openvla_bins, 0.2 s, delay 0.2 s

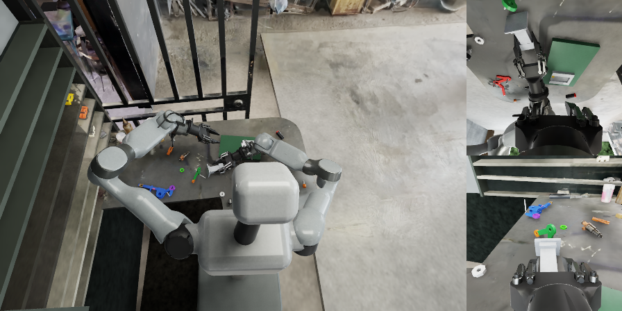R -101 68 1396, -84 45 29, -29 -84 46, 49. L -76 -87 1282, 77 24 60, -11 -87 49, 48. Camera 1283, 0 -49 -87

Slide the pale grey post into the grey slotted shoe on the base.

128 128 128 128 128 129 25 128 128 128 128 128 128 140
